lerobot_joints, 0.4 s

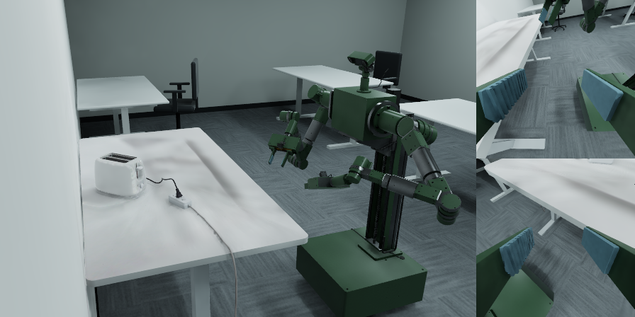R joints 119 -92 -103 -128 23 110 -7, 476 -108 89, 59 45 -67, 61 -79 0, 63. L joints -112 -33 133 -130 -95 46 54, 447 211 89, 5 -88 -47, -99 2 -14, 68. Torso joints 570. Base. Head 0 38. Camera 1337 1661 826, -33 -88 -34, -94 35 0
{"right_j1.pos": 119.0, "right_j2.pos": -92.4, "right_j3.pos": -102.6, "right_j4.pos": -128.4, "right_j5.pos": 22.9, "right_j6.pos": 109.8, "right_j7.pos": -6.8, "right_grip.pos": 74, "left_j1.pos": -111.5, "left_j2.pos": -32.7, "left_j3.pos": 132.9, "left_j4.pos": -130.0, "left_j5.pos": -95.1, "left_j6.pos": 46.1, "left_j7.pos": 54.0, "left_grip.pos": 79, "t1.pos": 570.0, "forward.pos": 0.0, "left.pos": 0.0, "turn_left.pos": 0.0, "pan.pos": 0.0, "tilt.pos": 37.9}

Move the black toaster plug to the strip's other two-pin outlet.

{"right_j1.pos": 119.0, "right_j2.pos": -92.4, "right_j3.pos": -102.6, "right_j4.pos": -128.4, "right_j5.pos": 22.9, "right_j6.pos": 109.8, "right_j7.pos": -6.8, "right_grip.pos": 72, "left_j1.pos": -111.5, "left_j2.pos": -32.7, "left_j3.pos": 132.9, "left_j4.pos": -130.0, "left_j5.pos": -95.1, "left_j6.pos": 46.1, "left_j7.pos": 54.0, "left_grip.pos": 79, "t1.pos": 570.0, "forward.pos": 10.5, "left.pos": 0.8, "turn_left.pos": -0.6, "pan.pos": 0.0, "tilt.pos": 37.9}
